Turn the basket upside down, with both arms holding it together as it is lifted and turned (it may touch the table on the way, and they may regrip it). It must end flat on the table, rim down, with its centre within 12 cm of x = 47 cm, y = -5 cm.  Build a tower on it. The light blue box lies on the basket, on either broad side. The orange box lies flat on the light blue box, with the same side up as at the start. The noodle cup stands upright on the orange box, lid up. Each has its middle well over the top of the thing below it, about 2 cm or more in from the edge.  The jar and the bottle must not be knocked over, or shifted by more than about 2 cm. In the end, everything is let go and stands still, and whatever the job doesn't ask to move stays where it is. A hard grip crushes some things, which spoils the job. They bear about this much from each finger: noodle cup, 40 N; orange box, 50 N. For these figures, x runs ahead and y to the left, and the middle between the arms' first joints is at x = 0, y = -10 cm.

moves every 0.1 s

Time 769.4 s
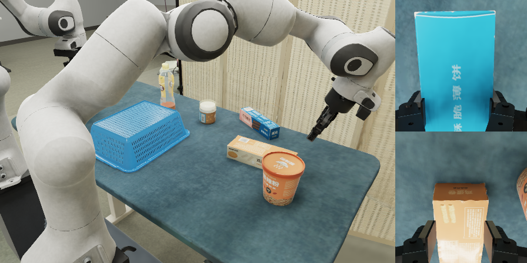C531 R589626452468593520445499417042e497541405 L383623554501600500404501526046e342498463

hold
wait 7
L503498498500498502490
L507494495501496503490
L516483489501492506490
L524472483501488508490
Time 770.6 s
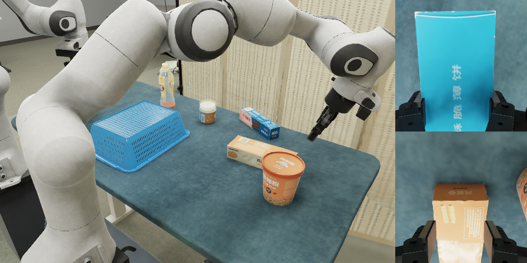C531 R589626452468593520445499417042e497541405 L384622553496600499402496520046e342498462

L532461476502484510490
L537454472503482512490
L536456471502481513490
L534462471501481513490
L523474480500486509490
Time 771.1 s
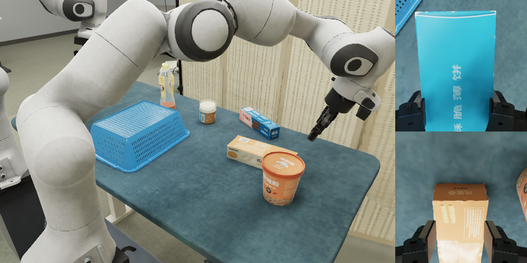C531 R589626452468593520445499416042e497541405 L398609542480598497402480497046e344498458

L523482482499485510490
L524486481498483511490
L531487477497481513490
L538488475496480514490
L543490474495480514490
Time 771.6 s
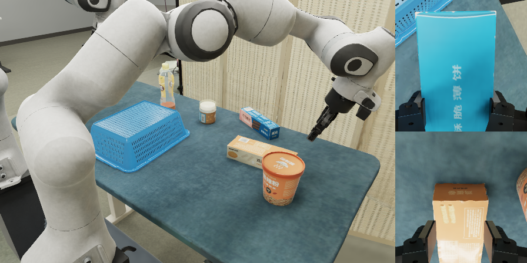C531 R589626452468593520445499416042e497541405 L406603533466594490410465473046e349498461

L544491474494479514490
L546495473492479513490
L547497471490478511490
L538500477490484507490
L538502476489485506490
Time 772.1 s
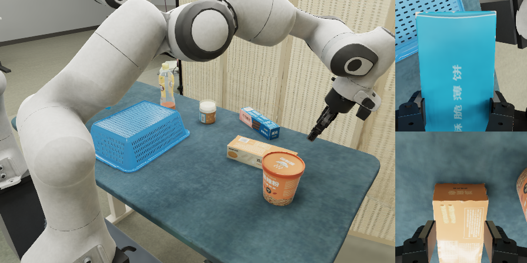C531 R589626452468593520445499416042e497541405 L419601524455586477427450454046e359501472

L539502472488483506490
L534500473489485505490
L538500471489485505490
L542501469489484506490
L537500472489486505490
